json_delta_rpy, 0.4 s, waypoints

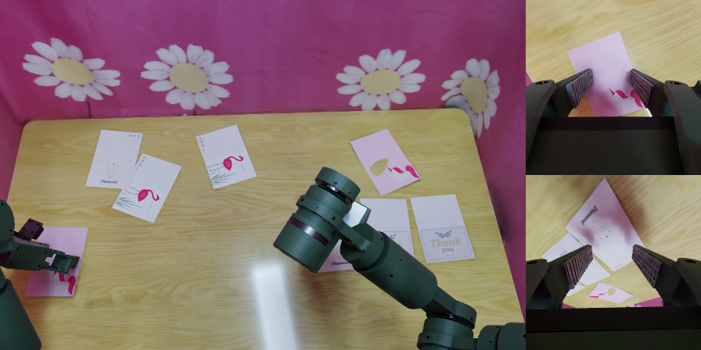R 380 -138 51, 20 -16 -97, 62 78 -1, 61. L 386 398 22, 23 -12 -97, -45 -89 0, 59. Camera 54 36 929, 46 -4 -89, -10 -100 0

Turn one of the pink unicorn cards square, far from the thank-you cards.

{"right": {"position": {"x": -0.1, "y": 0.0, "z": -0.1}}, "left": {"position": {"x": -4.9, "y": 3.5, "z": 29.9}, "rotation": {"roll": 0.0, "pitch": -0.2, "yaw": 0.0}}}
